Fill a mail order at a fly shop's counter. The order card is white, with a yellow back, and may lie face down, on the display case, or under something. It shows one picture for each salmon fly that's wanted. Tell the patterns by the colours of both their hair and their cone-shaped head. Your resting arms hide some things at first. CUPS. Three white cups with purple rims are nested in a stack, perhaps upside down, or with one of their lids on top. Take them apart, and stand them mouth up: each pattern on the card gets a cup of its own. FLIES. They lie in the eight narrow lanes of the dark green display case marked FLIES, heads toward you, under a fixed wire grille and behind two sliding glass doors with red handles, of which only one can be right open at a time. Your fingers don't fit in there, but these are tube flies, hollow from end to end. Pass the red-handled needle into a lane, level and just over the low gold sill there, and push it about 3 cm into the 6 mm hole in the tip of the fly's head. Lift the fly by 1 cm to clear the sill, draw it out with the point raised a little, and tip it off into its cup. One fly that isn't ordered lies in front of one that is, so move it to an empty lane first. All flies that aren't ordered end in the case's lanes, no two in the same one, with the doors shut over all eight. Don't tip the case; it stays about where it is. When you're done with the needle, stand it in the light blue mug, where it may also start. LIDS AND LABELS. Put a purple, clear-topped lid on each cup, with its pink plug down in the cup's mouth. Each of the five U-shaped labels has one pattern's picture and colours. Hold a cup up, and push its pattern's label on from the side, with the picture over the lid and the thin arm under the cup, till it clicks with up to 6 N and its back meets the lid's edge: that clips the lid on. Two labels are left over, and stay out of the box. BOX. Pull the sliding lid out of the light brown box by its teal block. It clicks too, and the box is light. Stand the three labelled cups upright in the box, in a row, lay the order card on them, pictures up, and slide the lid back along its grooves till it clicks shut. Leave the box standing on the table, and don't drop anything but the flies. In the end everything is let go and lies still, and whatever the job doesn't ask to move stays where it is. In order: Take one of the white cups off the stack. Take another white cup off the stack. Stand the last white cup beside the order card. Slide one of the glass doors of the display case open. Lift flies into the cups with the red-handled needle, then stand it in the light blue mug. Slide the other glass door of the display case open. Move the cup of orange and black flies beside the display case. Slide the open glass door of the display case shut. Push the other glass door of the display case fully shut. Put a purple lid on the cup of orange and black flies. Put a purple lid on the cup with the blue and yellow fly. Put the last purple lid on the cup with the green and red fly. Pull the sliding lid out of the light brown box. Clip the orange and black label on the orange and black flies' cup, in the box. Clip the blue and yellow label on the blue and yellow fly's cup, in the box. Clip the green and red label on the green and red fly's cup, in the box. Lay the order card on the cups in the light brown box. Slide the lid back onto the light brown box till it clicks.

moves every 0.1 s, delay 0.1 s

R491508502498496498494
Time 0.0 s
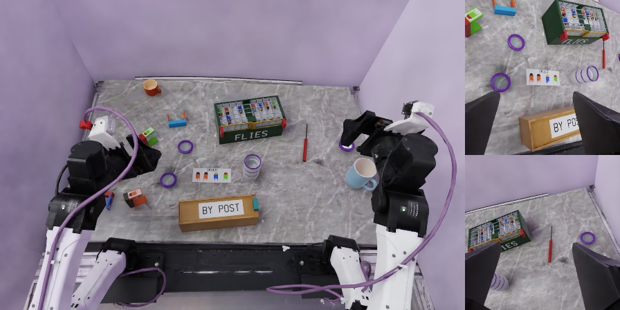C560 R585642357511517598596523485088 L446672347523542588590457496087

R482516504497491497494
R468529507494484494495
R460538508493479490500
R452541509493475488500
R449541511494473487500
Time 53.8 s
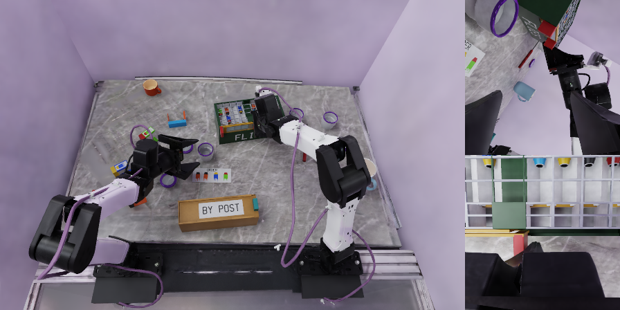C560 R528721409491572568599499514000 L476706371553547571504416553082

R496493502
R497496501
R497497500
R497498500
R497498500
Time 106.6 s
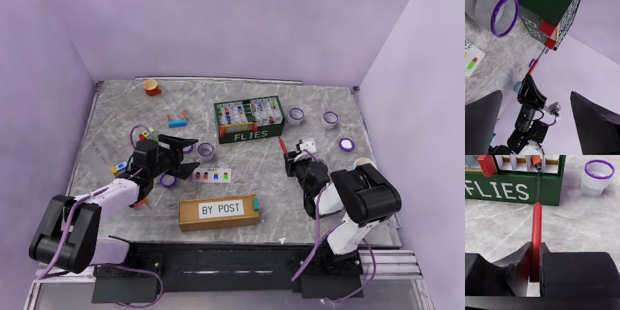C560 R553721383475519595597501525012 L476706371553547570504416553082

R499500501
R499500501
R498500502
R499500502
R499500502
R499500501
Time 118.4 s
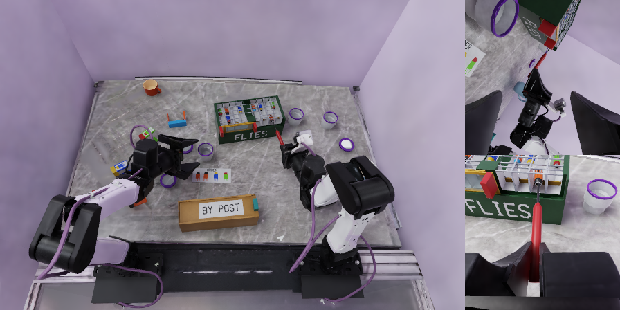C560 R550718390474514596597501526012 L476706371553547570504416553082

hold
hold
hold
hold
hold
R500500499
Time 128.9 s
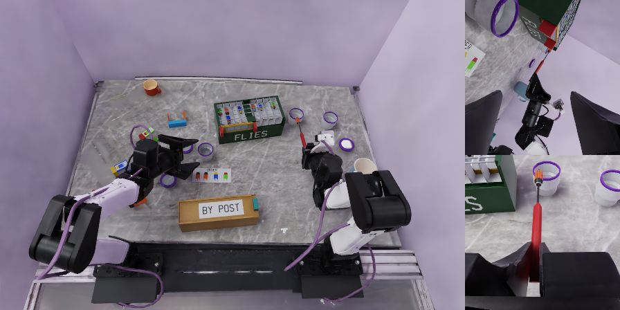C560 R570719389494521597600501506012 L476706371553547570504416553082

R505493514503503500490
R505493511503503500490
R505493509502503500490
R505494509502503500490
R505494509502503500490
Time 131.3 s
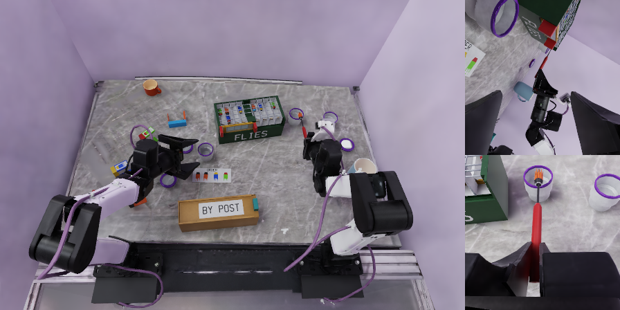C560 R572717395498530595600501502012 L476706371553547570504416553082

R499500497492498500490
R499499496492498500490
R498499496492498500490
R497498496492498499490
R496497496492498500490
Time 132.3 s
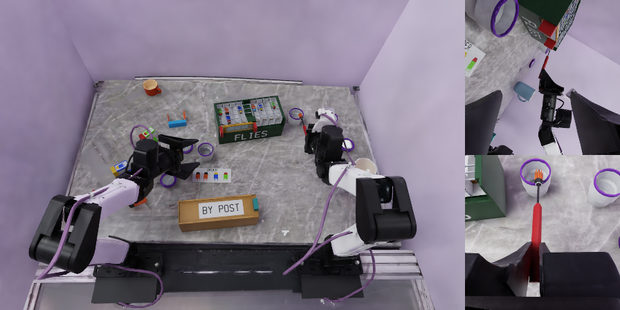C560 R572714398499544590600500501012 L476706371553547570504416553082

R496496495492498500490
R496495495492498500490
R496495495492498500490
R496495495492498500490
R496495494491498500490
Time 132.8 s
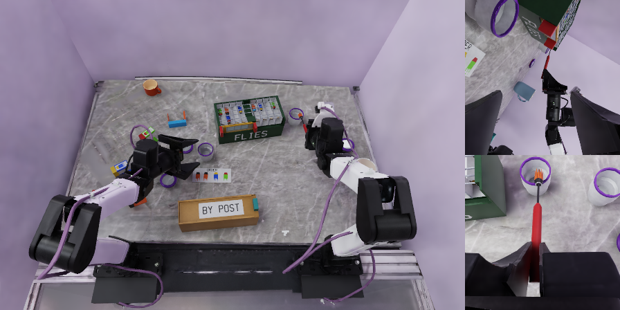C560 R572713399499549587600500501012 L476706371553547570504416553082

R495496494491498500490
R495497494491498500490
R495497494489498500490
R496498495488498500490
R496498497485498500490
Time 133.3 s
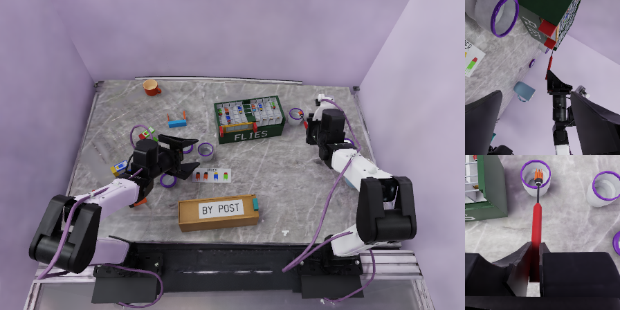C560 R572708401499555584600499501012 L476706371553547570504416553082

R495501498483498500490
R495505496481497499490
R496507493480498499490
R496510488484498500490
R496512486487498500490
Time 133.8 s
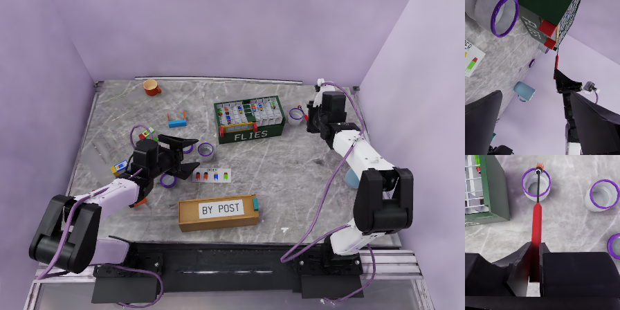C560 R572703406500564577600499501012 L476706371553547570504416553082

R496515483490498500490
R496513486492497500490
R496510489494497500490
R495509491494498501490
R496508492495498500490
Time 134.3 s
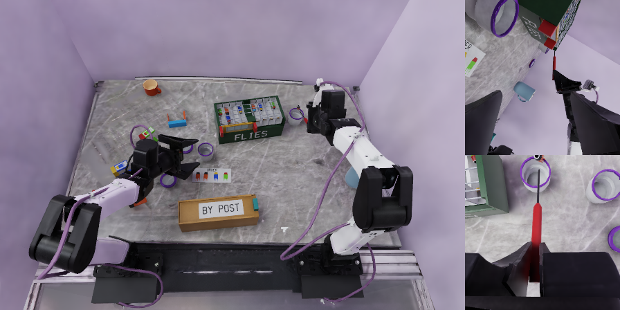C560 R572705403500569573600499501012 L476706371553547570504416553082

R496505494497498501490
R498502497
hold
hold
hold
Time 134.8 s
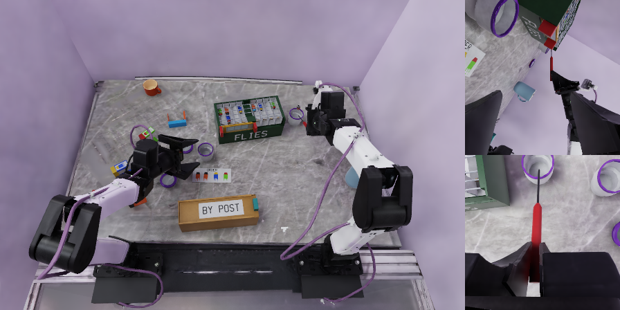C560 R571707402498571571600500503012 L476706371553547570504416553082

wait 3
R500493502499500499490
R500486503497500499490
R500480505496500499490
R501476507495500499490
R502481505493500499490
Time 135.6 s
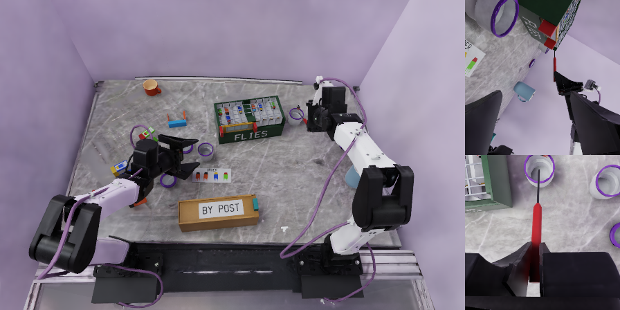C560 R571702403498571570600500503012 L476706371553547570504416553082

R502486502491500498490
R502493501491500498490
R502497501491500498490
R503501502492500499490
R503502504493500499490
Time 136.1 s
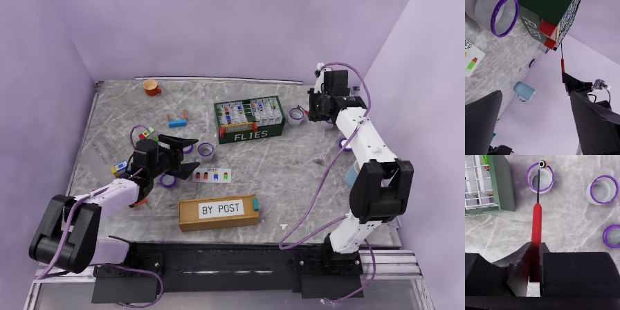C560 R571695406498575566600500503012 L476706371553547570504416553082

R502503504495500499490
R502503504496500499490
R502502504497500499490
R502502504
R502502504
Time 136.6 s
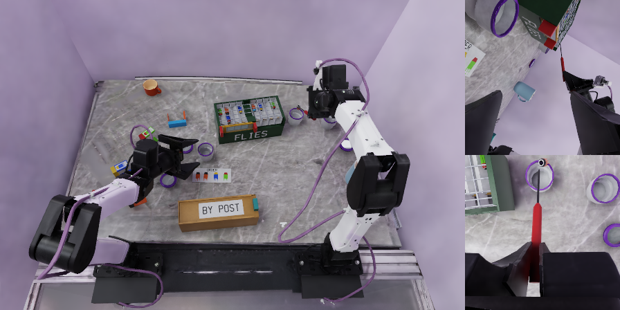C560 R571696408498578563600500503012 L476706371553547570504416553082

R503502504
R503502504
R503502505
R503501504
R503500504
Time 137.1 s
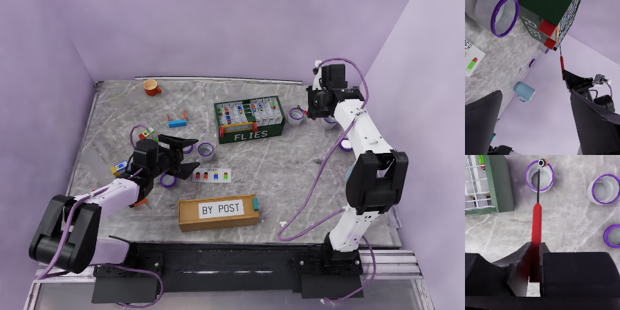C560 R571697409498579562600499503012 L476706371553547570504416553082

R503499504
R503498503
R503499503
R502500502
R502500501
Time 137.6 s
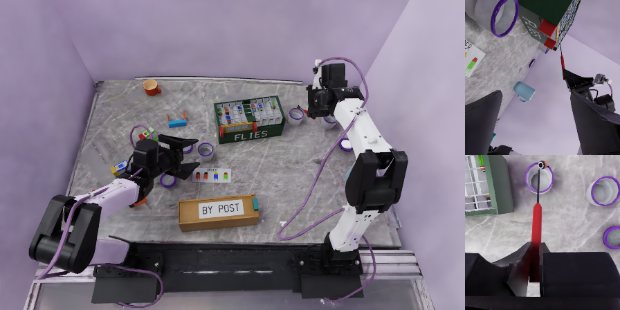C560 R571697410499578562600499503012 L476706371553547570504416553082

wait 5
R500500500
R500501501
hold
R500501502
R500501502
R500501503
R500501503
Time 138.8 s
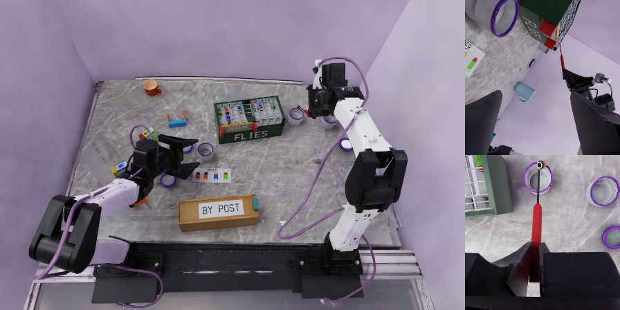C560 R571697410499579561600499503012 L476706371553547570504416553082

R500501503
R500501503
R500501503
R500501503
R500500503
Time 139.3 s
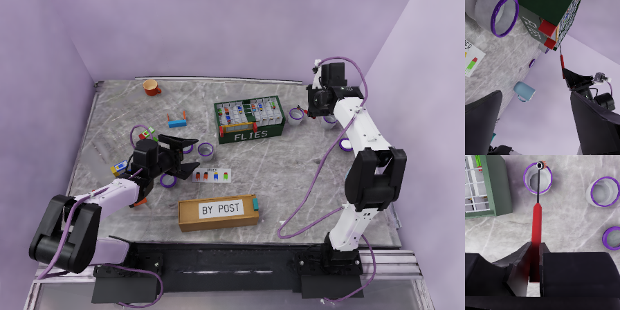C560 R571698410499579561600499503012 L476706371553547570504416553082

R500500504
R500500504
R500501504
R500501504
R500501504
R500500504
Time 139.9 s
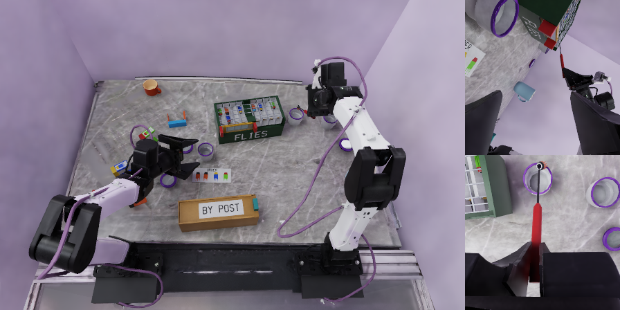C560 R571698411499579561600499503012 L476706371553547570504416553082

R500500504
R500500504500500500490
R500501505
R500501504
R500502501
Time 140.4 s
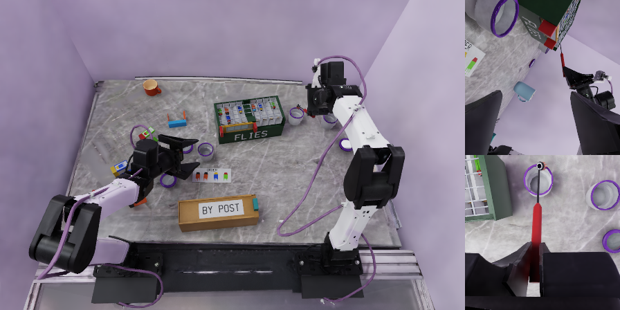C560 R571699412499579561600499503012 L476706371553547570504416553082

R501502500
R500502499
R500502498499500500490
R500503496
R500504495497500500490
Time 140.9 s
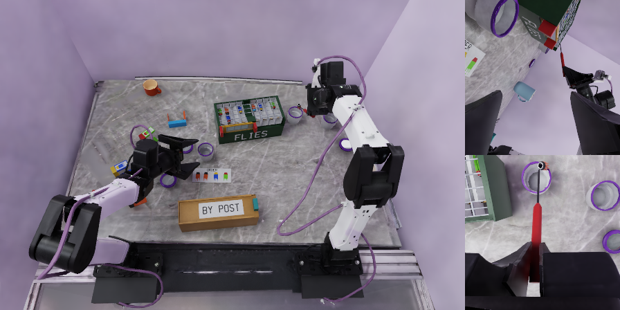C560 R571699412499579561600499503012 L476706371553547570504416553082

R500504494497500500490
R499505493496500500490
R499505493496500500490
R499505493496499501490
R499504493497499501490
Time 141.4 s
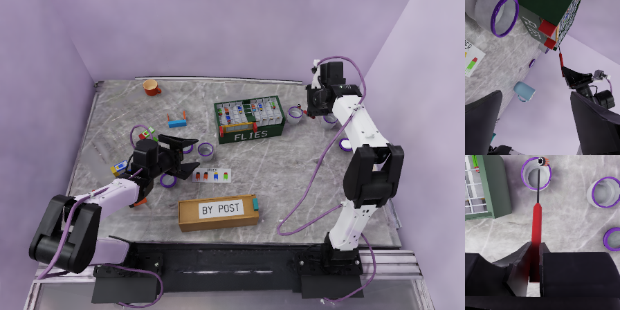C560 R571700411499581559600499503012 L476706371553547570504416553082

R498504493497499501490
R498504492497499501490
R498504491496499501490
R498504492496499501490
R498504493497499501490
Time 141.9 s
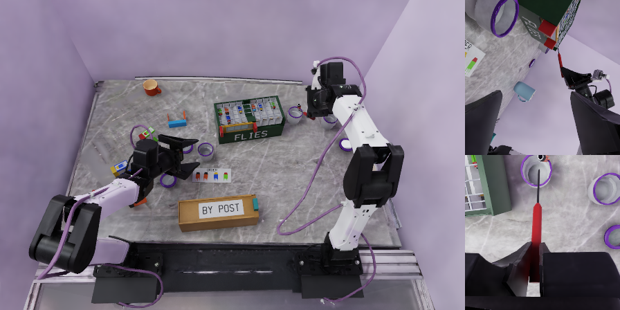C560 R571701410499582557600499504012 L476706371553547570504416553082

R498503495
R498502496
R498502496
R498502496
R499502496
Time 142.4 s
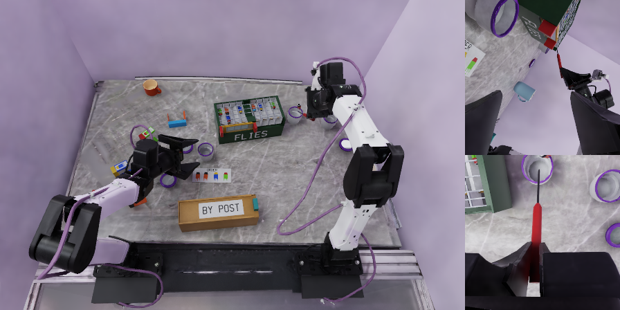C560 R571701409498583556600500504012 L476706371553547570504416553082

R499501497
R500501498
R500501498
hold
hold
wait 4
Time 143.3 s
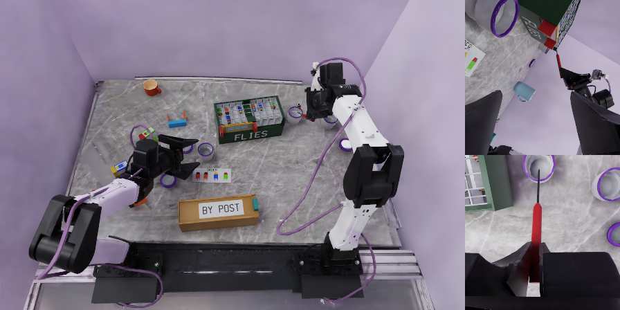C560 R571701409497583556600500504012 L476706371553547571504416553082

hold
hold
hold
R500498500
R501494496 L503500505504503508460
R501490492 L505501510509506516460
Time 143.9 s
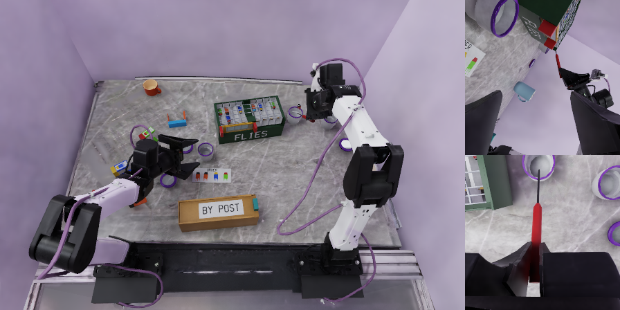C560 R571702409497583555600500504012 L476706371553547570505415553077

R501484486 L510501518515510527460
R502478482 L512501524520513535460
R502469478 L513503527522515542461
R501465476 L511505527524515546476
R501463475 L509508527524515548500
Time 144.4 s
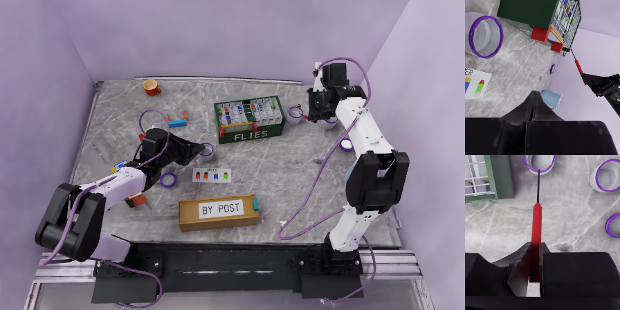C560 R571696404497583556600500505012 L481706378548549573537413534000

R500460476 L508509527525515549500
R499467485 L506510528525515550500
R499475492 L506508529526515550500
R499485496 L506505530526515549500
R499491499 L505503530526515549500
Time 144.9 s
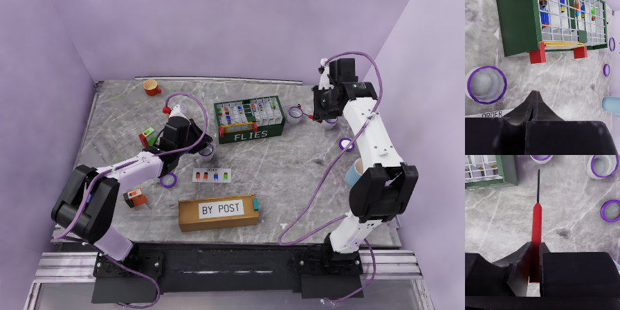C560 R571687397497584555600500505012 L487709387538549578581441499000

R499491501 L504501529525513545500
R499491503 L504499527523512542500
R499493503 L503496524520510535500
R500497502 L503493523518508528500
L501490518514505518500
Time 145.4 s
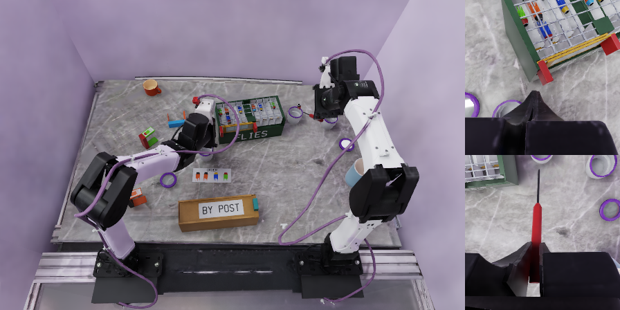C560 R571685397497583555600500505012 L490713394530547583595488473000

L499490513510502511500
L500489510507501506500
L502489508506500503500
L503490507505500501500
L503490507504499500500
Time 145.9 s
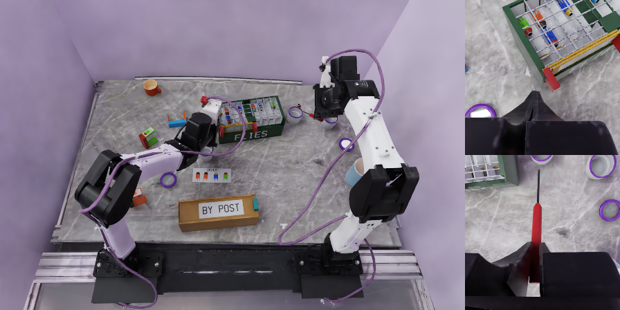C560 R571685397497583556600500505012 L489712397528544585595502468000

L503492506503499499500
L502495504
L501499502
hold
L500502499
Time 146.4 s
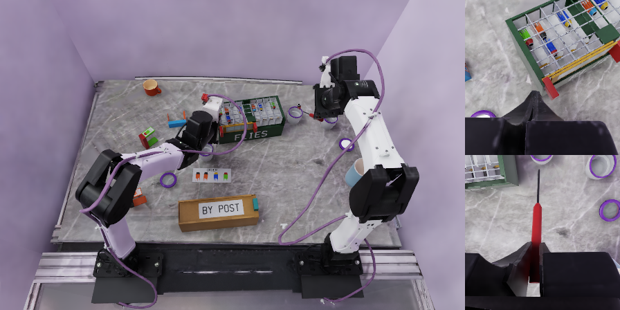C560 R571685397497583556600500505012 L490710398527541587595503469000

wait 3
L500507499
L501513500
L501519500
L500523498
L499523497
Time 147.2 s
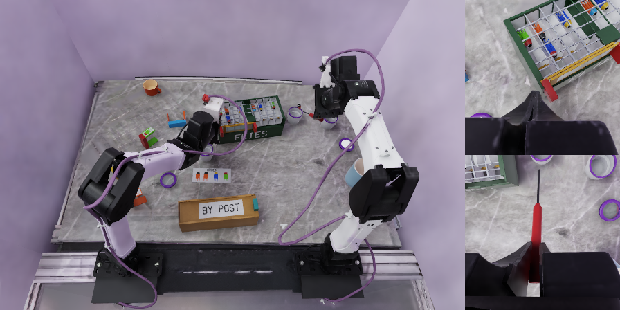C560 R571685397497583556600500505012 L491712400527540587595503469000

L498522495499501501500
L497518495
L497518494
L497518494
L497520494
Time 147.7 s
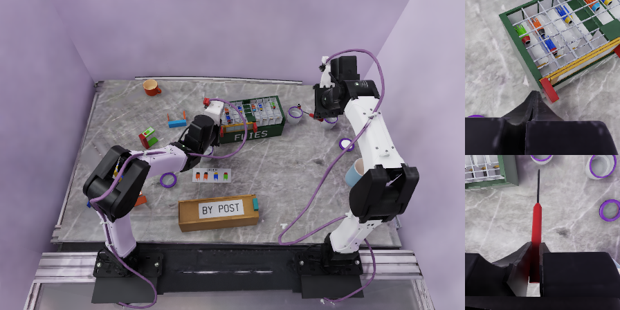C560 R571685397497583556600500505012 L491715400528539588595503469000

L497522494498501502500
L497520494497501502500
L497516494498501502500
L497512493
L497511493
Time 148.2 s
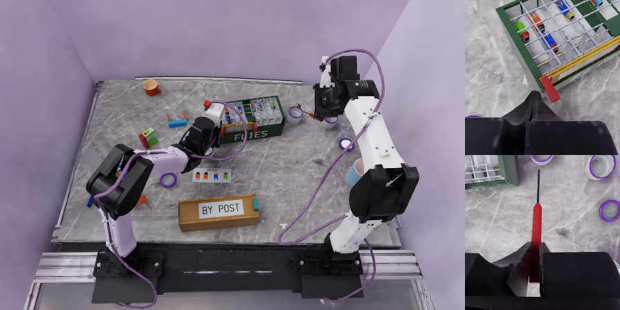C560 R571685397497583556600500505012 L491718400528539588595502469000

L496512493498501502500
L496513493497501502500
L496511494497501502500
L498507496
L499504498
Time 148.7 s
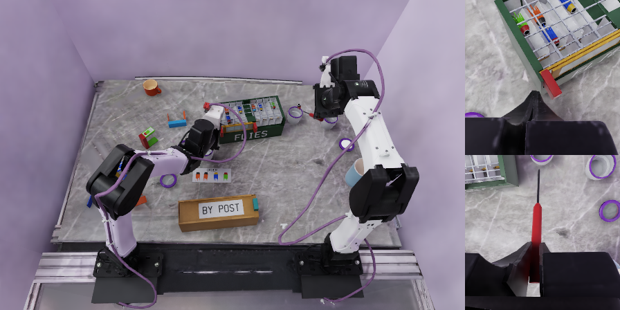C560 R571685397497583556600500505012 L490720399527540587595503469000

L500503498
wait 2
L506501501
L512501502
L522501504
L532497507
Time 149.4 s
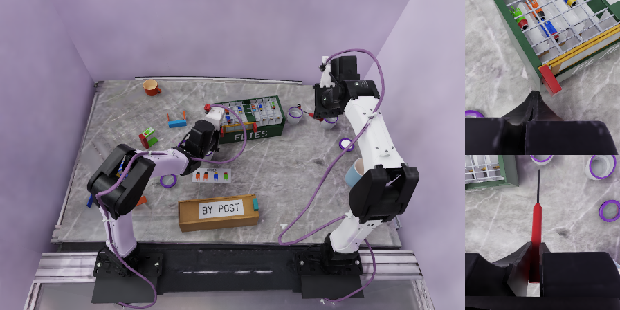C560 R571685397497583556600500505012 L491722398528542586594504468000

L536491511
L536488512502497497500
L536487511502497497500
L537487511502497496500
L536487511502497496500
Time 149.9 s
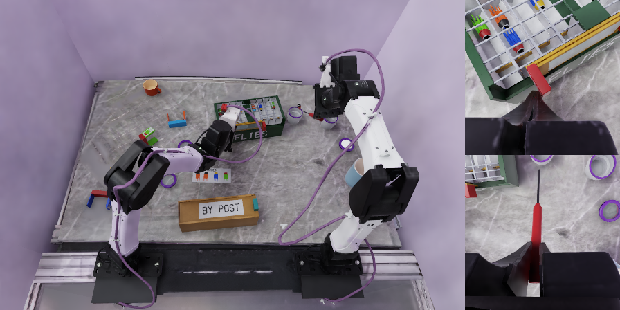C560 R571685397497583556600500505012 L505724400529543585594506465000

L533487510501497496500
L527487509501496496500
L522487508501496496500
L519487508502496496500
L517488507502497496500
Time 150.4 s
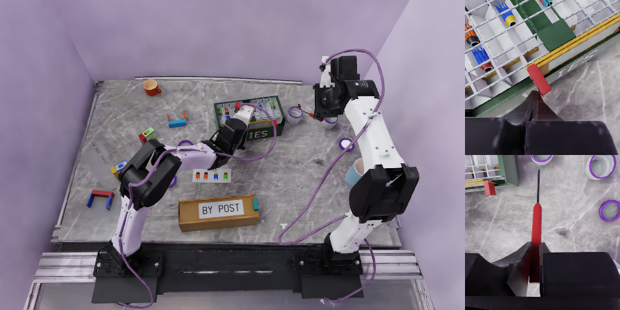C560 R571685397497583556600500505012 L513724402528544585594507466000

L517487507502497496500
L516487506502497495500
L517487506501497495500
L517487506502498495500
L515487506502498496500
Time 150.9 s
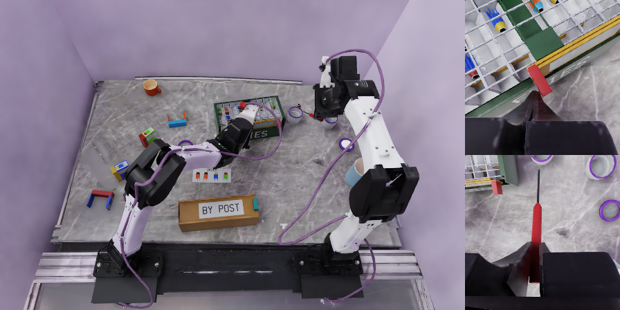C560 R571685397497583556600500505012 L517724402528544586594507466000

L512487505502498496500
L509487504501498496500
L508487504501498496500
L508487504502498496500
L508487504502498495500
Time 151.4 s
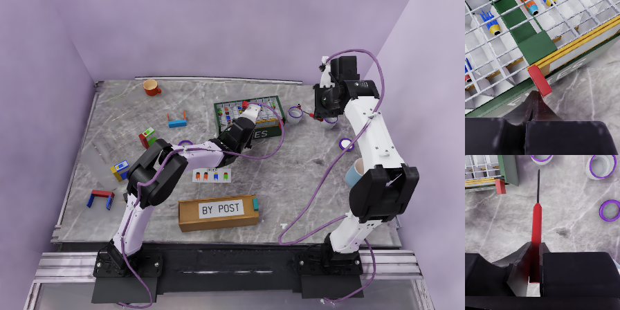C560 R571685397497583556600500505012 L518724403528544586594507466000

L507488504502498496500
L505490503502499496500
L503494502
L502498500
L502498500
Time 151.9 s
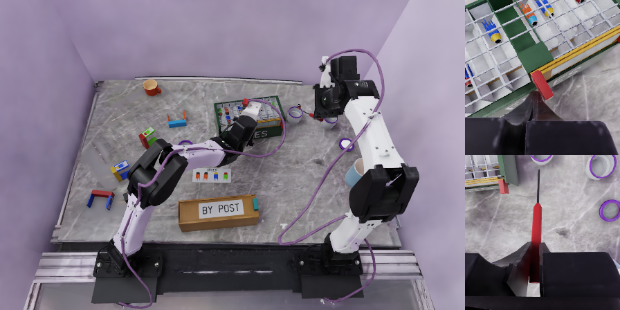C560 R571685397497583556600500505012 L520721404527542587595504468000

L502498500
L502498500
L502498500
L502498500
L502498500
L502498500
L501499500
hold
